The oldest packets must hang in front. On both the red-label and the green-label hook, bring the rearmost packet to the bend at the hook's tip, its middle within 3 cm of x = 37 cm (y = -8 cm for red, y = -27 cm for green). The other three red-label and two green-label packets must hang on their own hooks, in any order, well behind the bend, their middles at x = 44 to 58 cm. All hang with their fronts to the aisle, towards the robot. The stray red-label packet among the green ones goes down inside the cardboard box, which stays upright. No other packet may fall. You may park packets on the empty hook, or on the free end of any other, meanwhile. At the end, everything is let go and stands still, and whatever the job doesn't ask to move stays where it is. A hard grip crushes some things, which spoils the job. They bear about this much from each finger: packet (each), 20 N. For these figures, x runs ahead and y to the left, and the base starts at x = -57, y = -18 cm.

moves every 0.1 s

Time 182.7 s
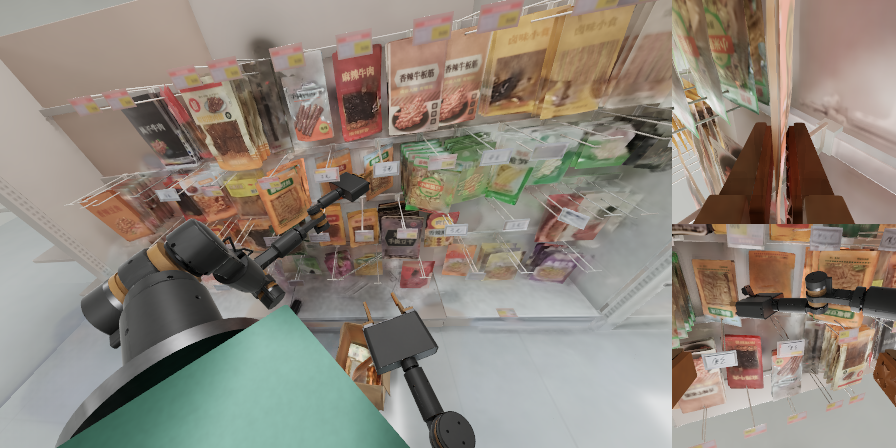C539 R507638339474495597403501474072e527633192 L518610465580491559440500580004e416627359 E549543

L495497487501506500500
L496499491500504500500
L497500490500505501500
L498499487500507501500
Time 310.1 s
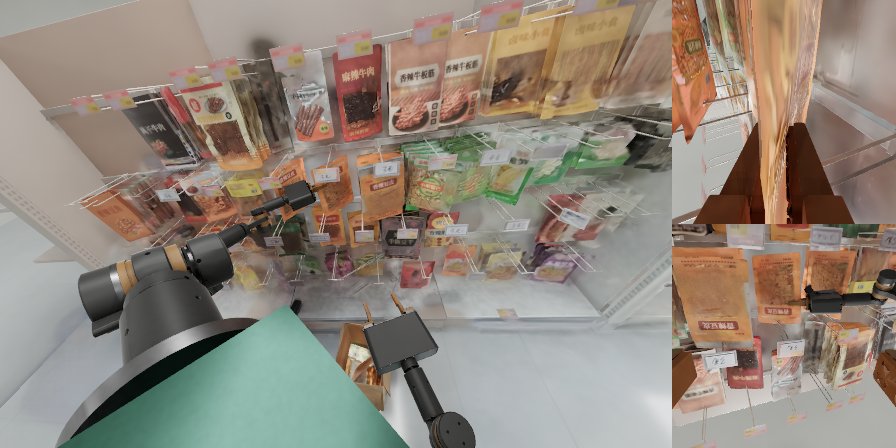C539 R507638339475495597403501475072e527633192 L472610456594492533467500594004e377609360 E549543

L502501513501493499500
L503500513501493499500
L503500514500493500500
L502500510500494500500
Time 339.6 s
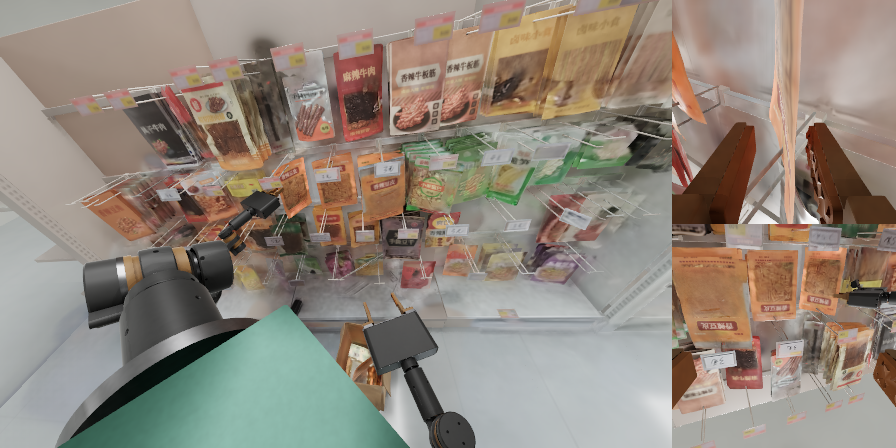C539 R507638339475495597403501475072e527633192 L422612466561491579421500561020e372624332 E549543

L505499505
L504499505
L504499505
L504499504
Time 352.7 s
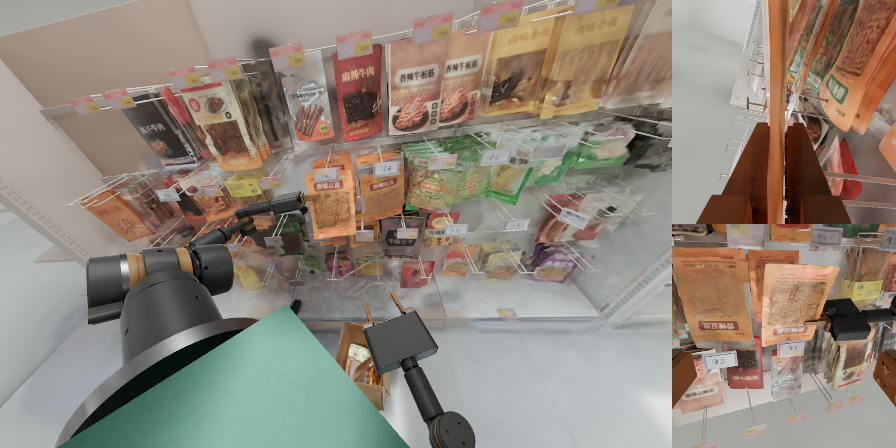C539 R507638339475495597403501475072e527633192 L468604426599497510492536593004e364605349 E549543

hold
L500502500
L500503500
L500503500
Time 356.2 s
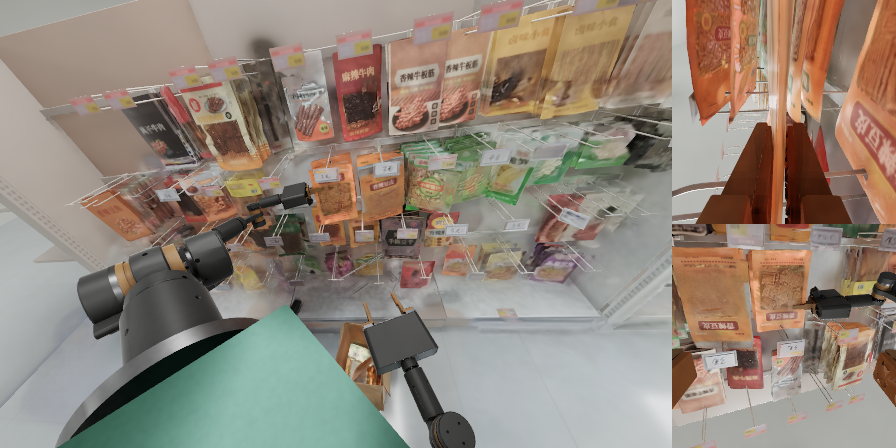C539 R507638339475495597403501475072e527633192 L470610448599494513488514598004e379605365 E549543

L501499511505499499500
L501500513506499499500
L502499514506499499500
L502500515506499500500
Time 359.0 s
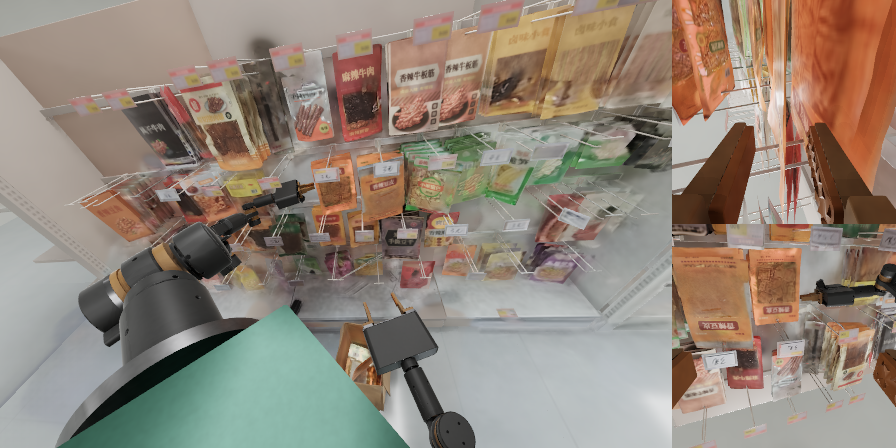C539 R507638339475495597403501475072e527633192 L458611460598491516484500599020e387601373 E549543

L483478468
L489489476
L493503494
hold
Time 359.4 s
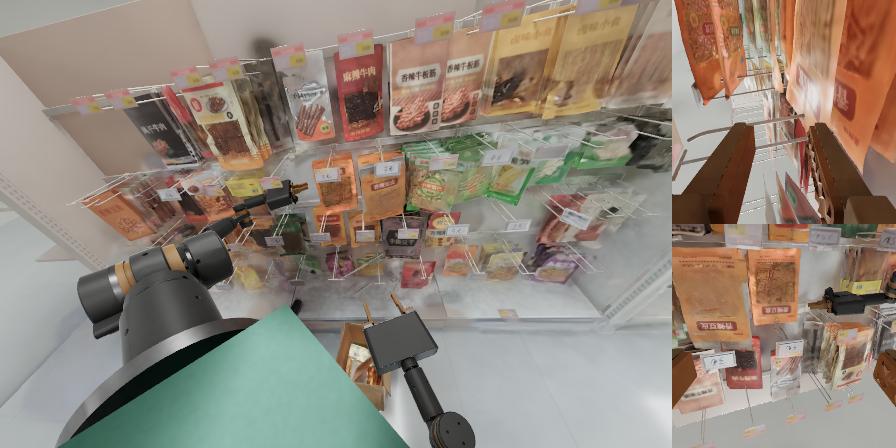C539 R509642338474495597403501474072e530636191 L456611451598491516483500599020e379607363 E549543

hold
hold
L506502498e500502498
L521510491499500501500e501508494
L539517482499501502500e503516489
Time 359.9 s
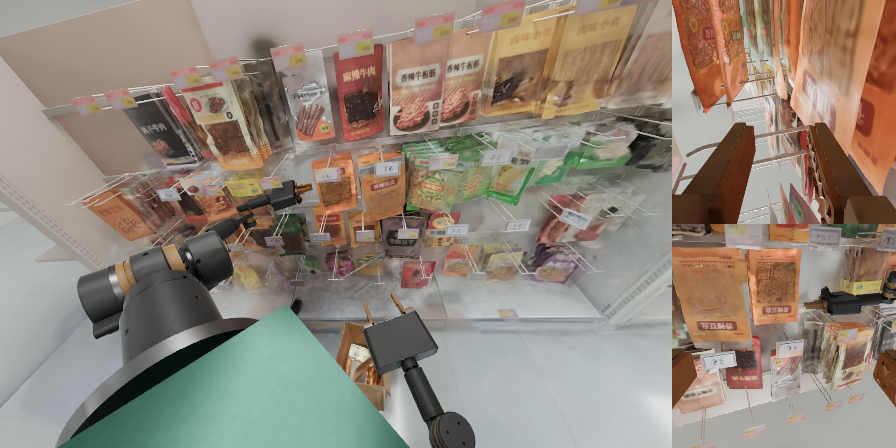C539 R507638339475495597403501475072e527633192 L461609450598493516484500599020e377606362 E549543

L552521473e505521486
L560517466499501501500e506525482
L560509461500500500500e507526479
L554500460e507525478
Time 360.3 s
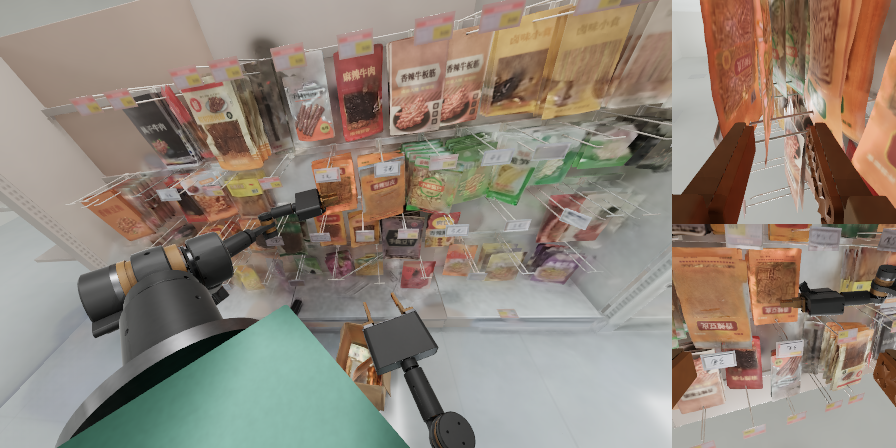C539 R507638339475495597403501475072e527633192 L485615436598494516484500599020e380615355 E549543

L545494462501499498500e506521480
L532491471501498497500e504516483
L517493483e502509490
L507497492e501503496
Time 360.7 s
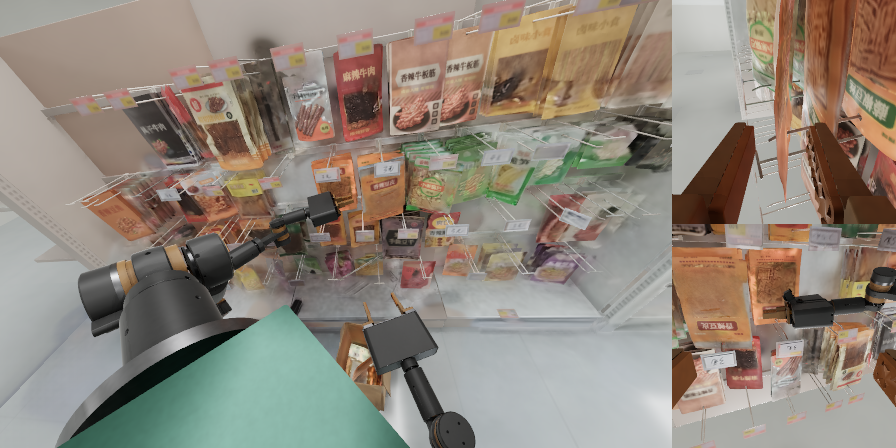C539 R507638339475495597403501475072e527633192 L497612426598491518482499598020e382622349 E549543

L501499498
hold
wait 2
L506499500501497499500
L512499500501494499500
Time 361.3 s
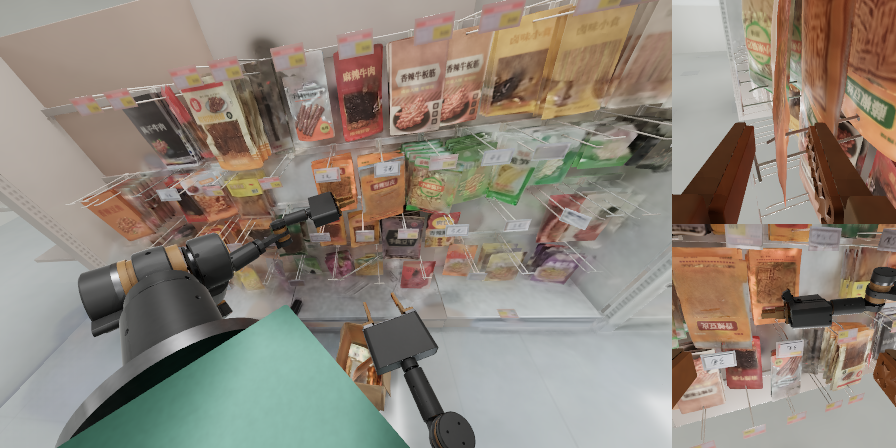C539 R507638339475495597403501475072e527633192 L498613426597491522478499598020e383623348 E549543

L514499498500493499500
L514498498500493499500
L510499499500496499500
L509498500
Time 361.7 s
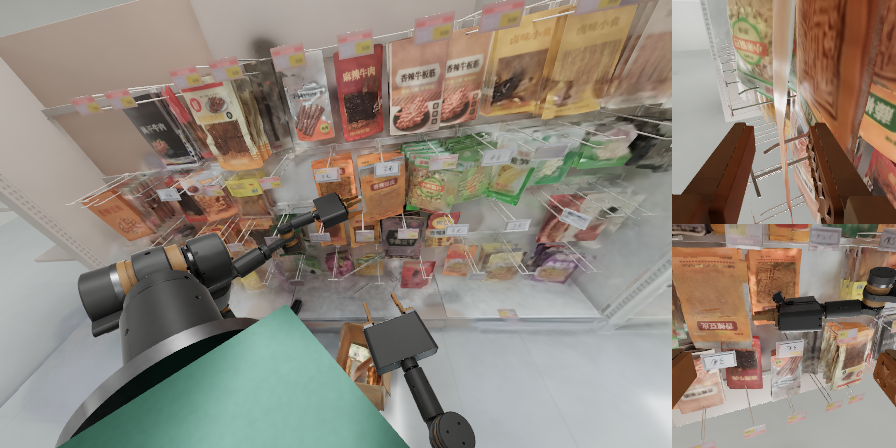C539 R507638339475495597403501475072e527633192 L504612425595490529471499596020e386627345 E549543

L510498503
L510498503
L510498503
L509499502
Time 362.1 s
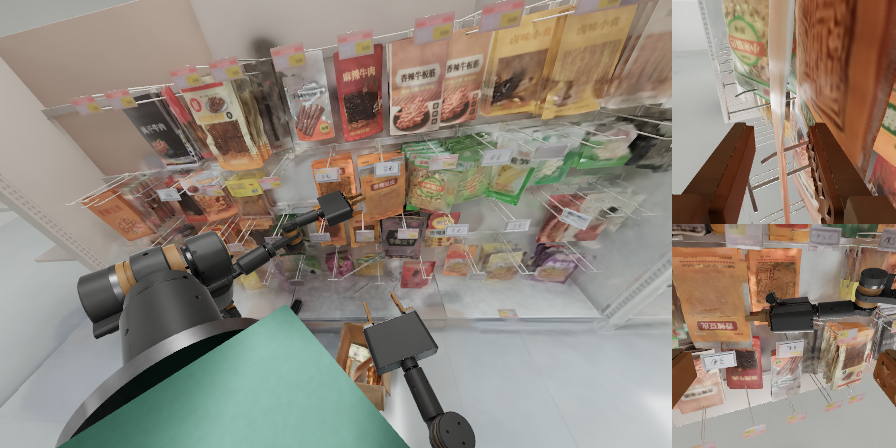C539 R507638339475495597403501475072e527633192 L508611427595490529471499596020e388627347 E549543

L508499502
L507498502
L506498502
L506499502
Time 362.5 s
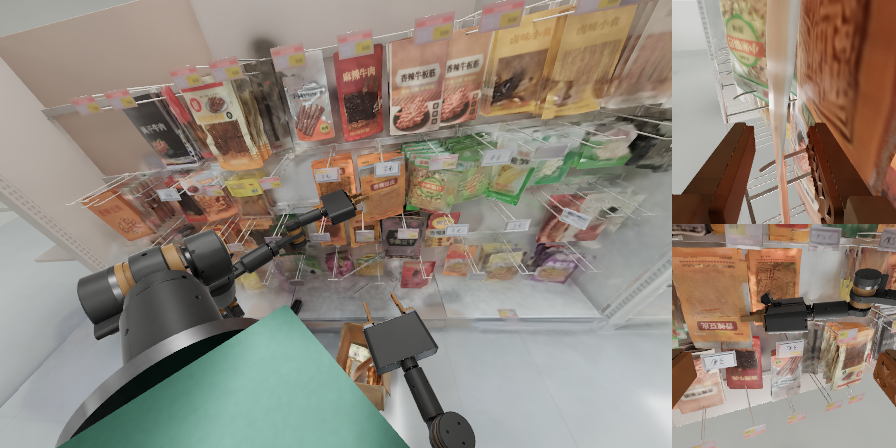C539 R507638339475495597403501475072e527633192 L510611428595490529471499596020e391627349 E549543

L506499501
L505499501
L504499501
L502499501
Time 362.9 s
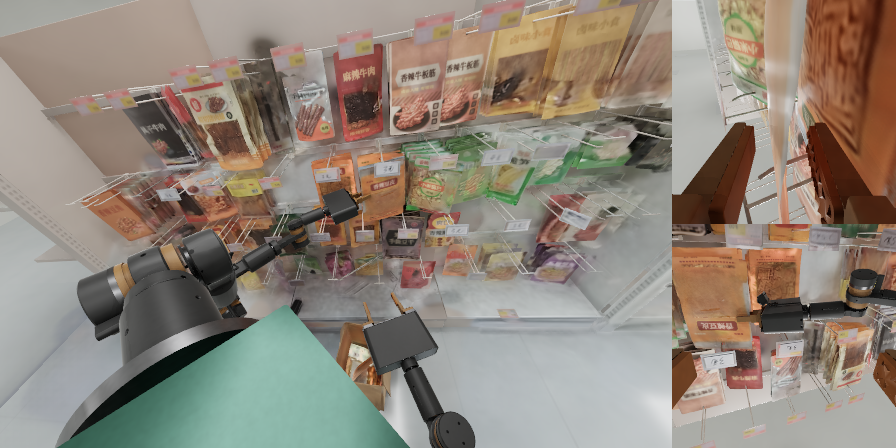C539 R507638339475495597403501475072e527633192 L512611428595490529471499596020e392627350 E549543

L502499501500500500493
L503499501500501500493
L503499502
L502500502
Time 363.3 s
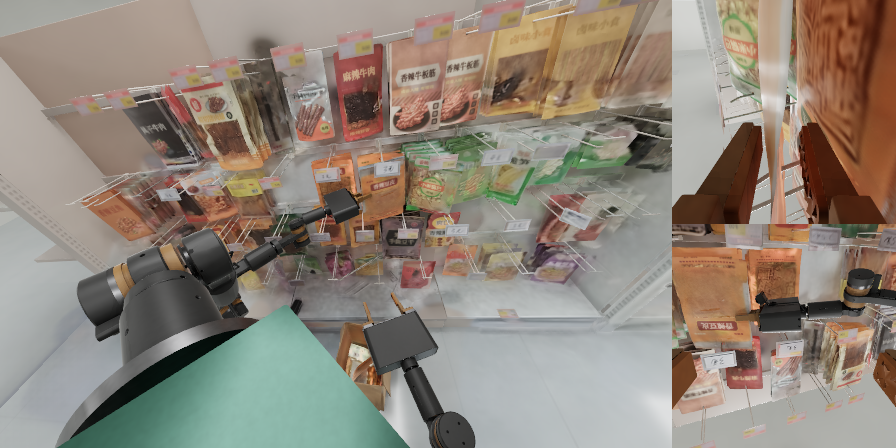C539 R507638339475495597403501475072e527633192 L513611429595490529471499596014e393627351 E549543

L502499501500501500500
L502499501500502500500
L503499502
L503500502
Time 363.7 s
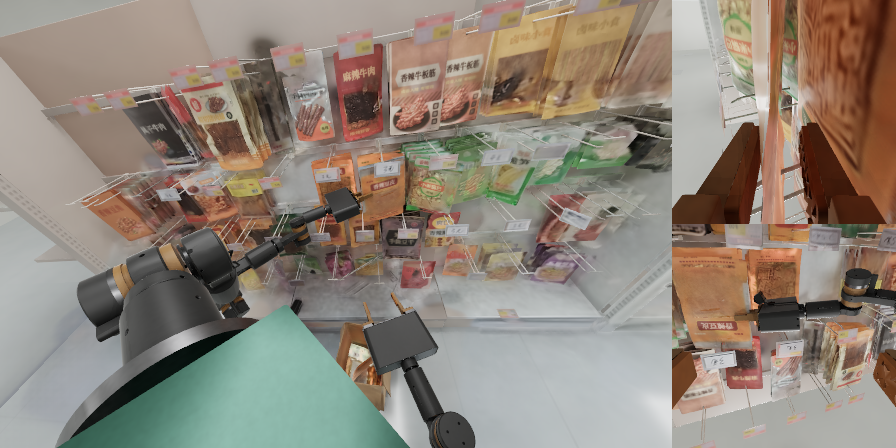C539 R507638339475495597403501475072e527633192 L514611430596490527473500596014e394626352 E549543

L502499501500501500500
L502499501
L502499501500502500500
L502499501
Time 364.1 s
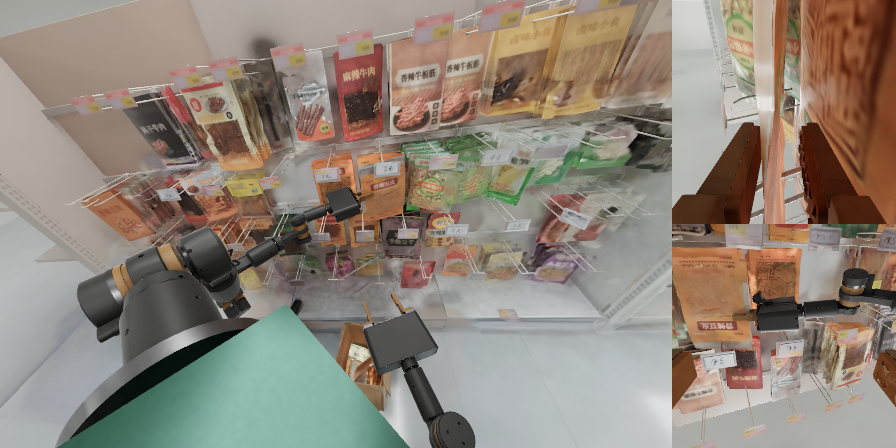C539 R507638339475495597403501475072e527633192 L515611430596490525475500597014e394626354 E549543

L502499502
L502499501
L501500500500501500491
L501500500500501500491
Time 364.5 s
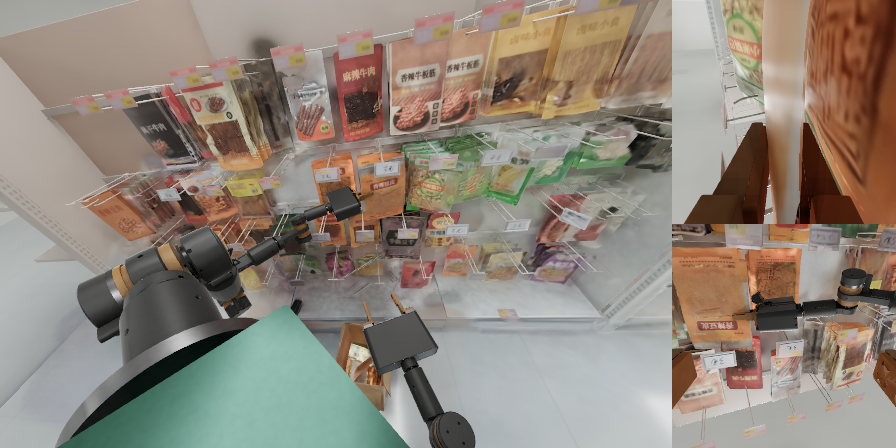C539 R507638339475495597403501475072e527633192 L516611430596490524476500597007e395625355 E549543

hold
hold
hold
hold
L500500500500500500507
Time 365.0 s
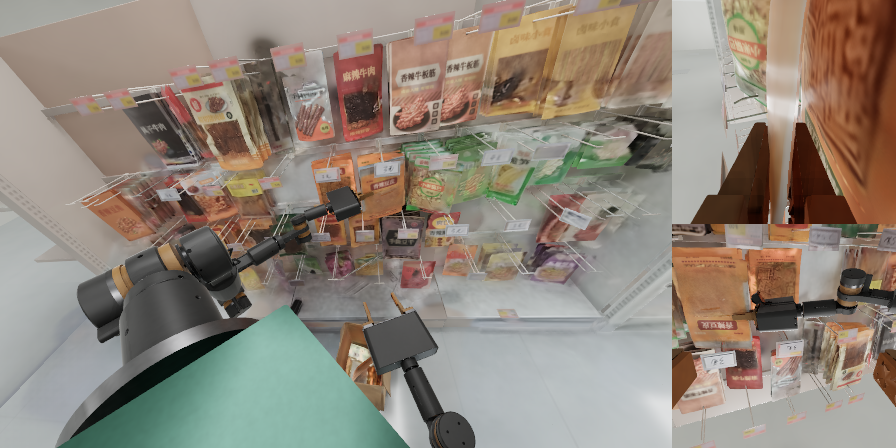C539 R507638339475495597403501475072e527633192 L516611430597490524476500597005e395625355 E549543

hold
hold
hold
L498497495495501501500
L496494490490501502500
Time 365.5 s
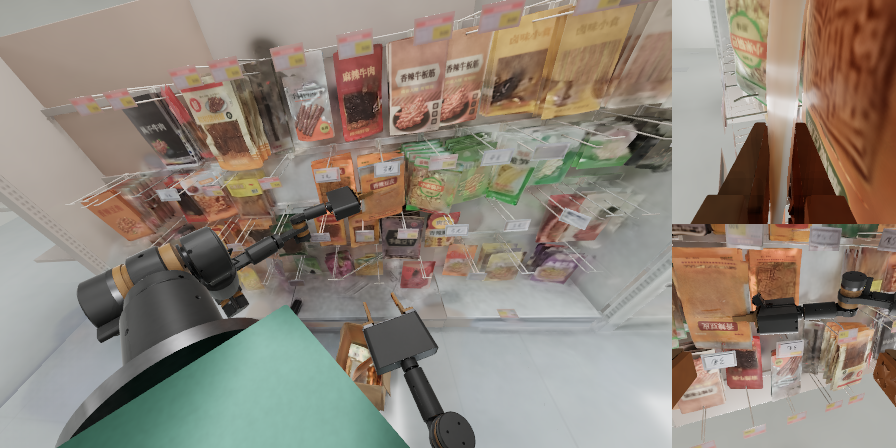C539 R507638339475495597403501475072e527633192 L515610429597492524476505597005e392623356 E549543

L497495489488501502500
L498497489487501501500
L499497489488501501500
L499498489489501501500
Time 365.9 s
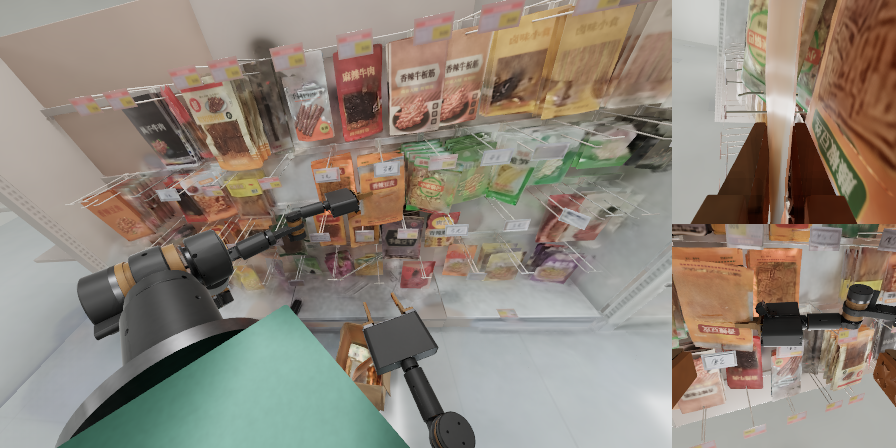C539 R507638339475495597403501475072e527633192 L514608425597497524477521595005e385618358 E549543

L499496489491501501500
L499495489493502501500
L499495489494502500500
L500495489494501500500
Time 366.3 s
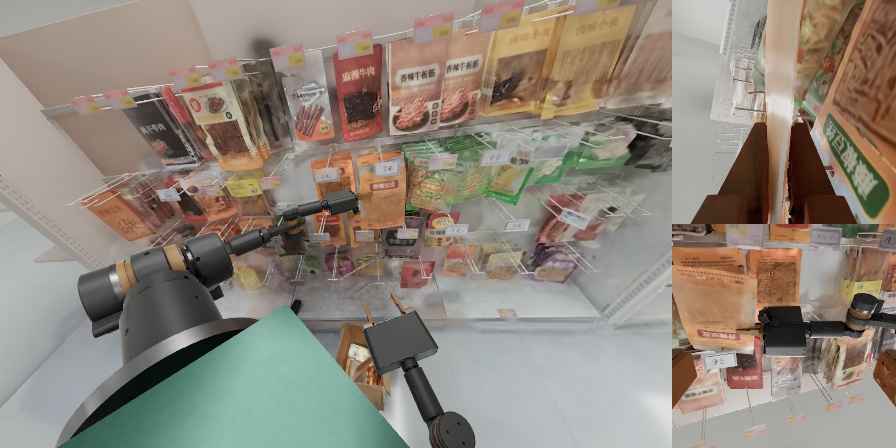C539 R507638339475495597403501475072e527633192 L514606420598501522479534592005e380612360 E549543

L499496490497504499500
L498497491500507498500
L498499494500508497500
L499500494499509496500
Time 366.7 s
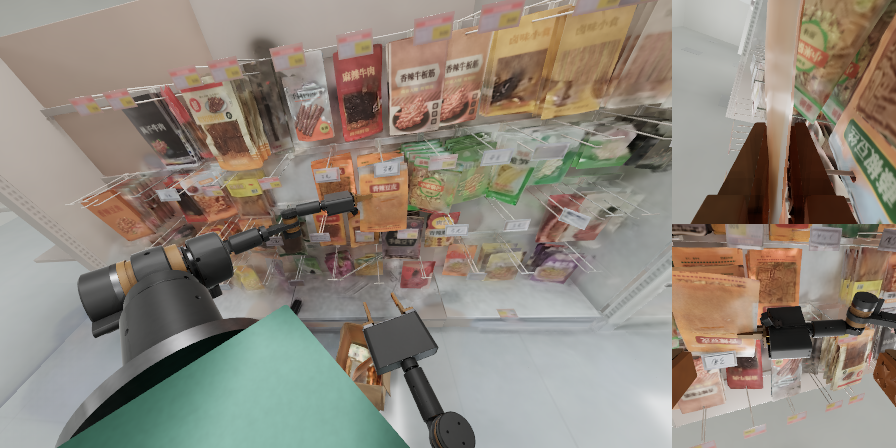C539 R507638339475495597403501475072e527633192 L513605416599498511491536593005e380611361 E549543

L499505498500505498500
L500508500500502499500
L500508500500503499500
L500508500500503499500
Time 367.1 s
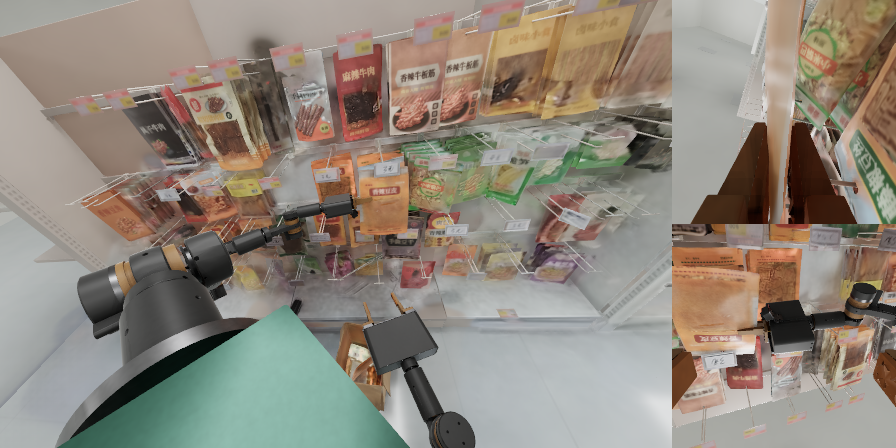C539 R507638339475495597403501475072e527633192 L513608415600496505497536593005e382613361 E549543

L500508499
L500508499
L500507498
L500506498
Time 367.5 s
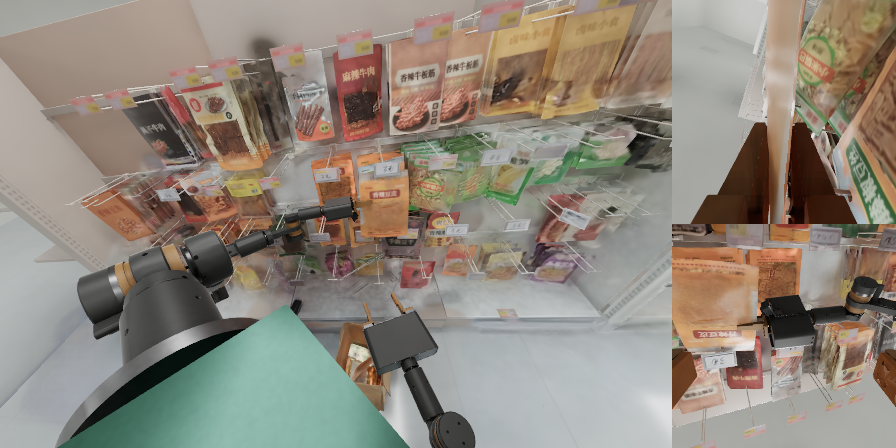C539 R507638339475495597403501475072e527633192 L513611415600495504497536593005e383614360 E549543

L500506499500501499500
L500506499
L501505500
L501504499
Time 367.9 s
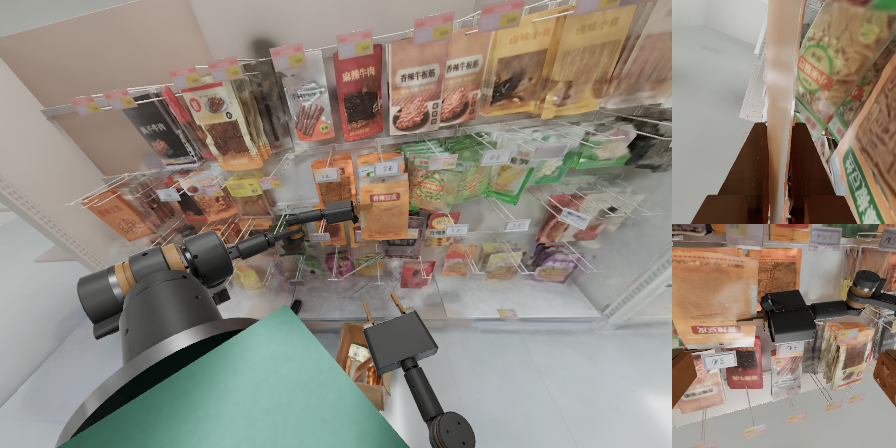C539 R507638339475495597403501475072e527633192 L513614414600495504498536593005e384616359 E549543

L500504499
L500503499
L500503499
L500503499
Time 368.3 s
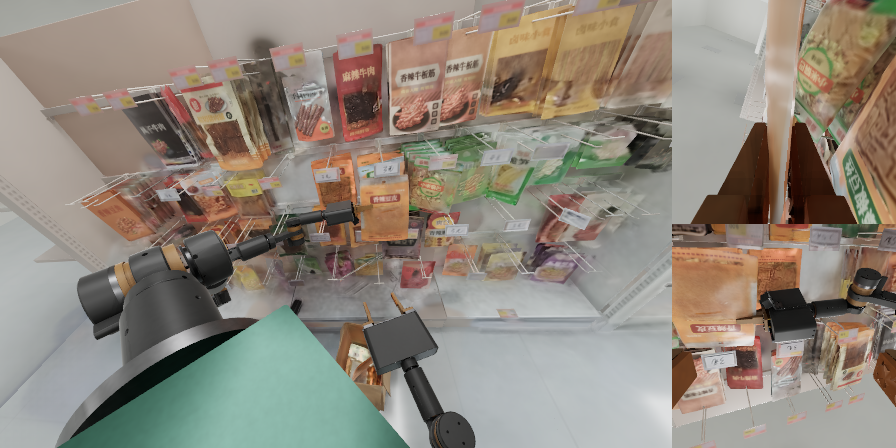C539 R507638339475495597403501475072e527633192 L513615414600495504499536593005e385617359 E549543

L500503499
L500502499
L500502500
L500502500
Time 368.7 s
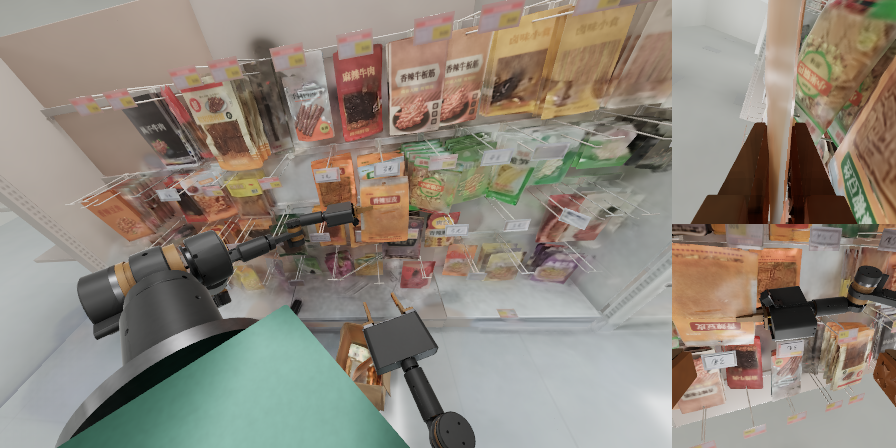C539 R507638339475495597403501475072e527633192 L513616414600495504498536593005e385617358 E549543

L500502499
L500503499500501500500
L500503500
L500502500
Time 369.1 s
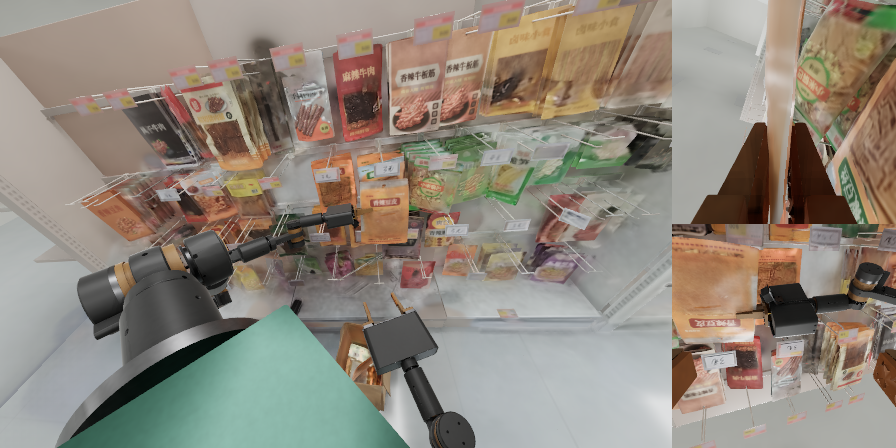C539 R507638339475495597403501475072e527633192 L513618414600495503499536593005e385617358 E549543

L501502499
L501502499
L500502500
hold
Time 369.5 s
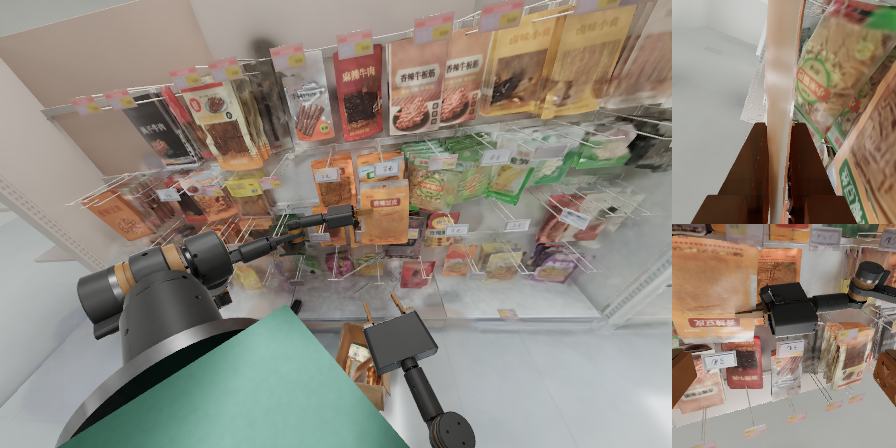C539 R507638339475495597403501475072e527633192 L513618414600495503499536593005e385618358 E549543

hold
hold
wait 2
L490501502e496499497
L463506508499500500500e483497489
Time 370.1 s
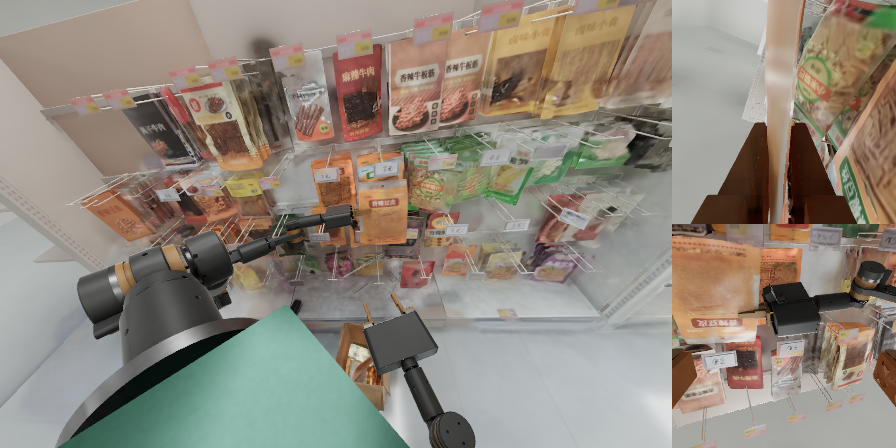C539 R507638339475495597403501475072e527633192 L509619414600494502500536593005e383617356 E549543

L434510512e470493481
L414508511e462488475
L412504506e461485474
L423498502e467485478
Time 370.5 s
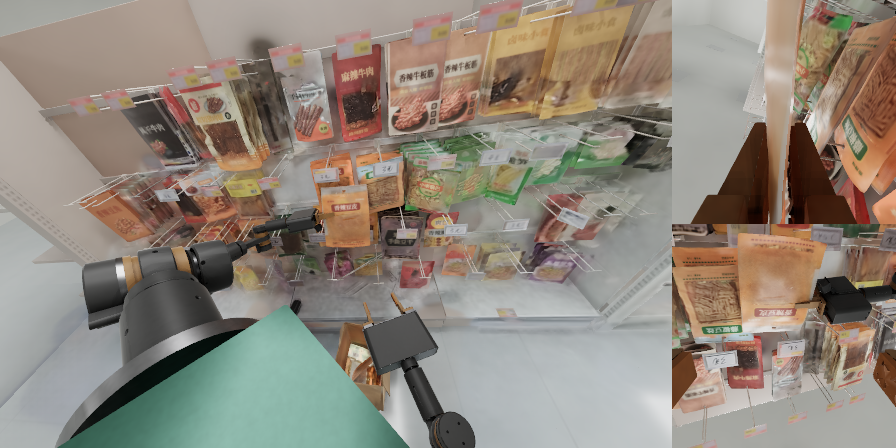C539 R507638339475495597403501475072e527633192 L479620417600494502500537593005e371614348 E549543

L452499498e480489486
L481499499e492496495
L496501500
hold
